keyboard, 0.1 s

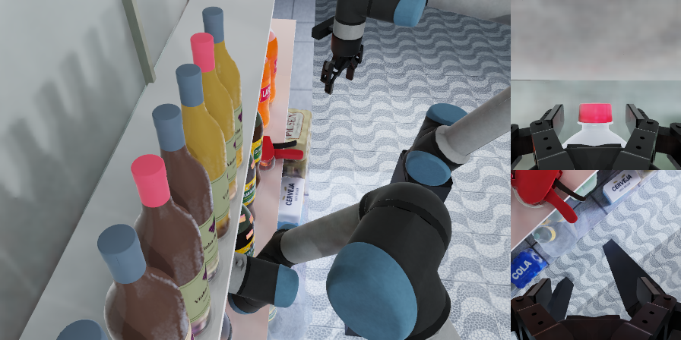R 232 674 955, 2 100 1, 72 -2 69, 85. L -209 633 408, -93 -35 10, 11 1 99, 62. Camera 982, 0 73 68, 100 0 0

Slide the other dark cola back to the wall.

L> d22 r1 w1 q1 x1
